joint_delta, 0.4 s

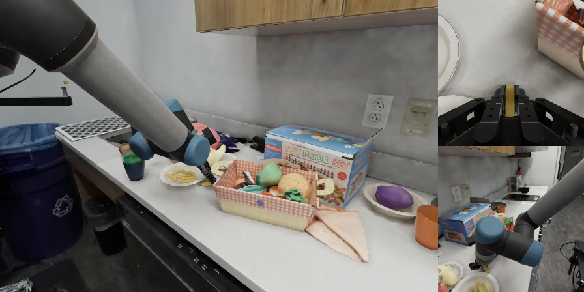R joints -168 -60 107 -157 -107 38, 629 193 27, 38 -22 -90, -49 -87 0, 11. Camera 167 -342 431, 63 68 -37, 73 -69 -2

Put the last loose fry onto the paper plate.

R505472489540498505489
